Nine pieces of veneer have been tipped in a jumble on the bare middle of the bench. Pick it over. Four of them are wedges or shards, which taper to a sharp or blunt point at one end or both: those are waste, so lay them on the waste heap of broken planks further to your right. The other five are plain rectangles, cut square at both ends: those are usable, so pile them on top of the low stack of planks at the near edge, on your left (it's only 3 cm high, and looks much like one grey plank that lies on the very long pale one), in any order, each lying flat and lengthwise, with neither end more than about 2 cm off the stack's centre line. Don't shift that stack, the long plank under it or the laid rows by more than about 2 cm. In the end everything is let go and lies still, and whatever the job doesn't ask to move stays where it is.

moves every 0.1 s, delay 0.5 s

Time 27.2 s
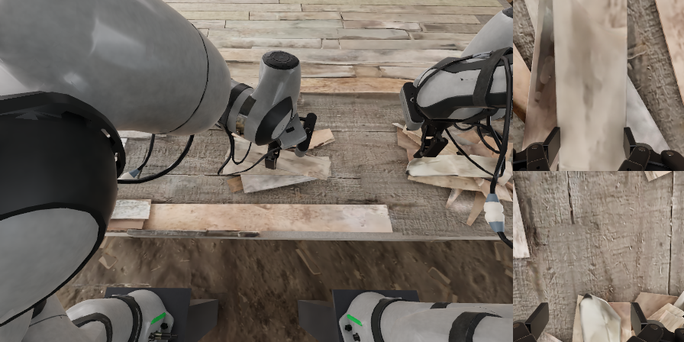C563 R616645341508600499510500600090e587516243 L517663342505600499469500405070e456527263

L404491460500496499490
L406491461501496499490
L407491462501495499490
L408490463501495499490
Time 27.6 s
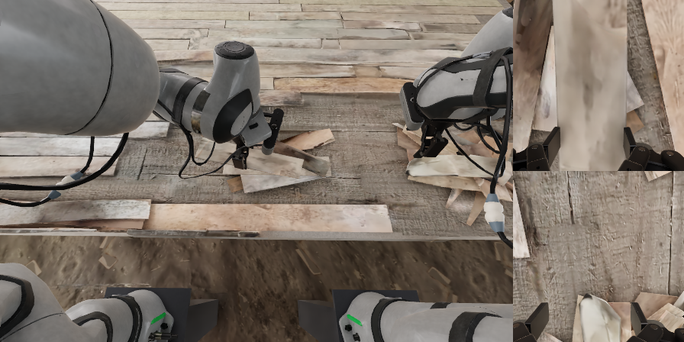C563 R616645341508600499510500600090e587516243 L489659336502600497475498403070e444520255

L410490463501494499490
L412491463502495499490
L414491463502495499490
L415492463502495499490
